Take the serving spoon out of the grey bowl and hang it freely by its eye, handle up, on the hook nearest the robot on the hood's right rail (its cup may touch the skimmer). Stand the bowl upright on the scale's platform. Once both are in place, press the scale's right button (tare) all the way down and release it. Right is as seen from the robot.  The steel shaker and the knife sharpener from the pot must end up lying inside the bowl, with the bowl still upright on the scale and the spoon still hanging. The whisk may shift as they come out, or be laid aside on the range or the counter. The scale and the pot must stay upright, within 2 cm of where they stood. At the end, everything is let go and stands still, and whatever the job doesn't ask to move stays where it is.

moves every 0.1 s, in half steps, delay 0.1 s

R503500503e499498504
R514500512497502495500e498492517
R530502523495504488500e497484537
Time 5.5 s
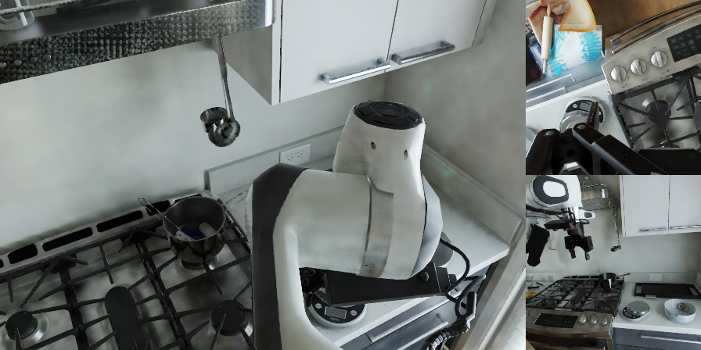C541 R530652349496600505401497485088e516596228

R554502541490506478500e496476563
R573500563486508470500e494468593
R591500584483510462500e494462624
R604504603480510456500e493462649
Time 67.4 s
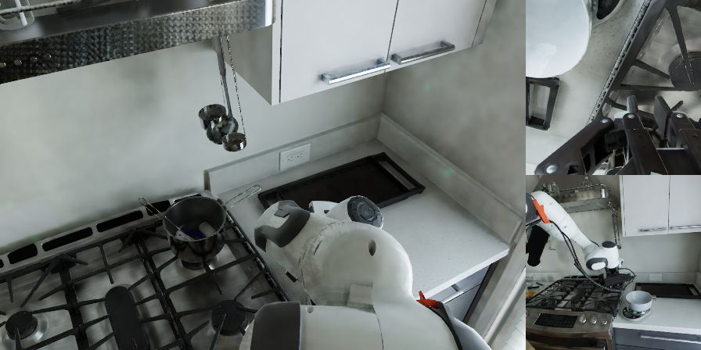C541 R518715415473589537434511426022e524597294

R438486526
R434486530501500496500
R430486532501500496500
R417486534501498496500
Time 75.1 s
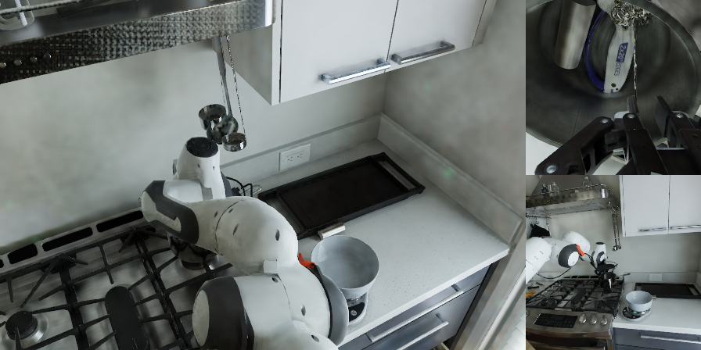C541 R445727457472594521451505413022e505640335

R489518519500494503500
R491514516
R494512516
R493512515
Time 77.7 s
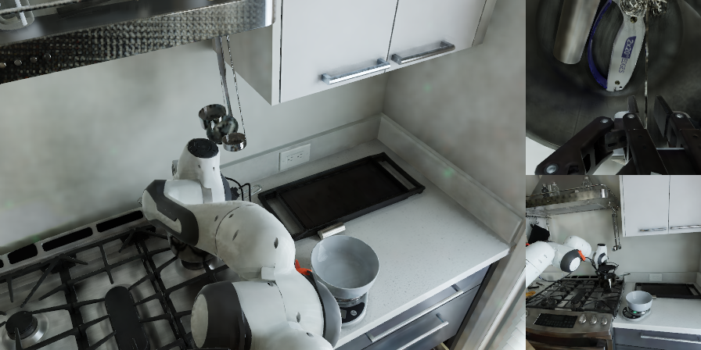C541 R443730460470593520454505411020e504646337

R503498497498500499480
R501498498500502500489
hold
hold
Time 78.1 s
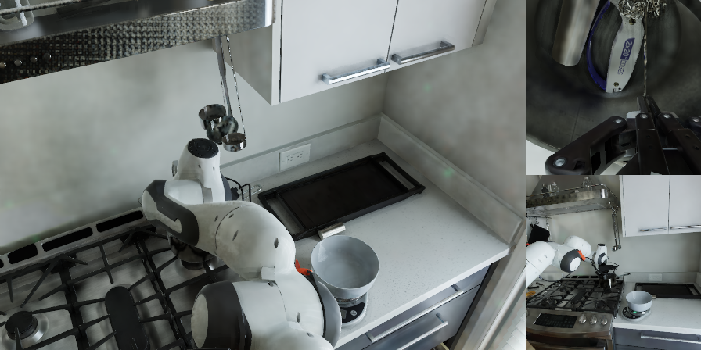C541 R443730460471594520454504411004e504646337

hold
hold
hold
hold
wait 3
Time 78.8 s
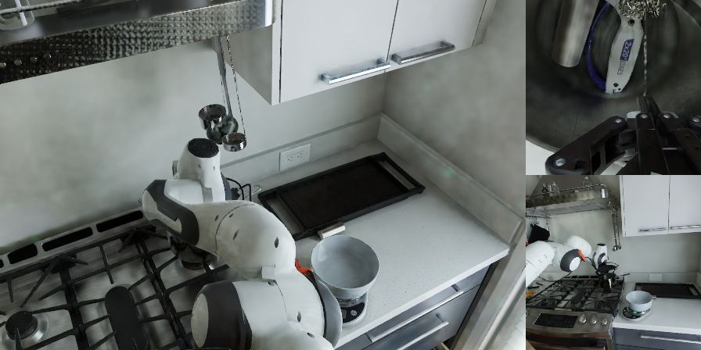C541 R443730459471594520453504412003e504645337

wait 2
R488480508
R478458513503500500496
R474422512512508495496
R472392511520514489496
R479382503531520482496
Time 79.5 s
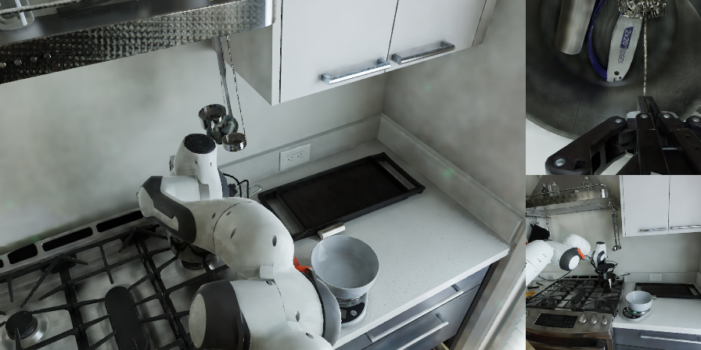C541 R441722461472593525450508414003e503641335

R485384490538524477496
R491400477538524477496
R496412470535524478496
R501444472524516484496
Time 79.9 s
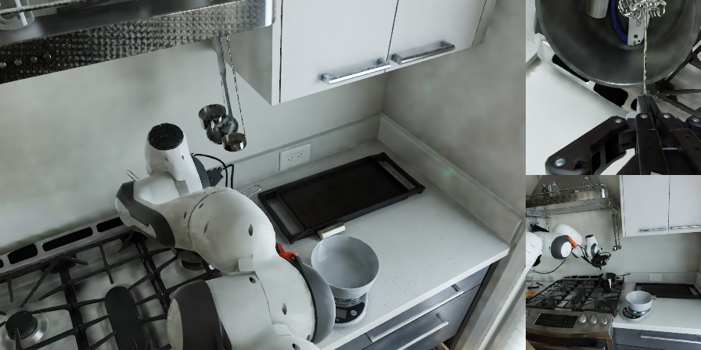C541 R438705461485588545441529424003e499629328

R501470480515508489496
R500490487507502492496
R497500497
R490504502
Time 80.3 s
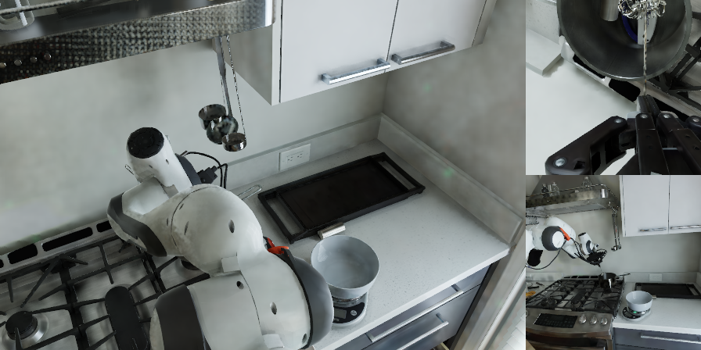C541 R440701458491587549439534429003e497622323

R485502503
R482500503
R485500503
R490500505
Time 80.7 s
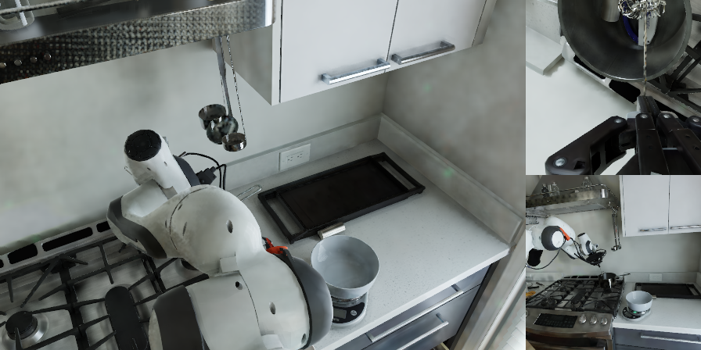C541 R438701458492586550440536428003e497622323

R496500507
R501500508
R501500508
R499500507
